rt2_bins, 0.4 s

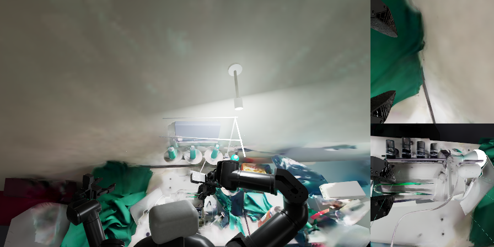R 353 -122 257, 3 37 -93, 100 -7 0, 21. L 477 449 228, 76 -29 -58, -36 -93 0, 92. Camera -69 -56 1338, 68 0 -73, -2 -100 -2

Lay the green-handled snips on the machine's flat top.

0 130 132 114 128 128 128 255 128 128 128 128 128 128 0
